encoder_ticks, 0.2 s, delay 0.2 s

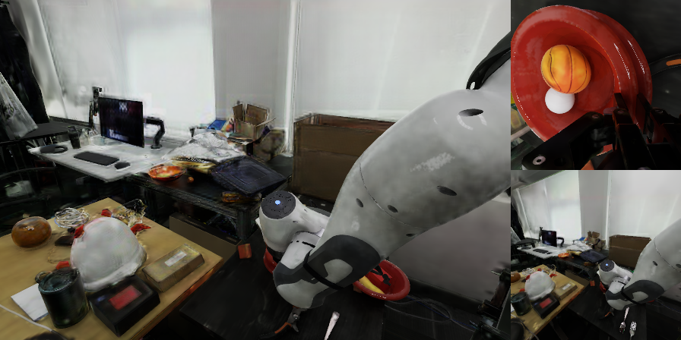R joints 59 75 -40 -99 30 160 -17, 622 119 80, 23 -41 -88, -45 76 -47, 14. Camera 252 576 620, 70 -61 -37, -66 -75 1
2714,2906,1598,922,2384,3864,1858,14

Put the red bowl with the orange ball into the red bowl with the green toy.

2718,2910,1602,922,2392,3868,1869,36
